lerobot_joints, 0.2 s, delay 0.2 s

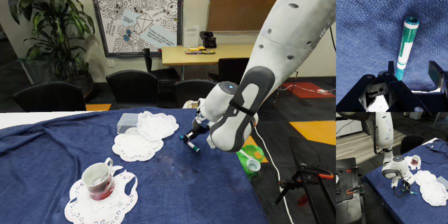R joints -9 50 -7 -120 10 193 6, 596 -207 49, 35 -21 -91, 49 87 -1, 55. Camera 502 352 579, 28 -78 -56, -94 -33 -2
{"j1.pos": -8.9, "j2.pos": 50.2, "j3.pos": -7.0, "j4.pos": -120.3, "j5.pos": 9.7, "j6.pos": 193.1, "j7.pos": 5.8, "grip.pos": 62}

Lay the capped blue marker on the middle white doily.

{"j1.pos": -6.9, "j2.pos": 52.3, "j3.pos": -8.3, "j4.pos": -120.4, "j5.pos": 13.3, "j6.pos": 196.9, "j7.pos": 8.7, "grip.pos": 63}
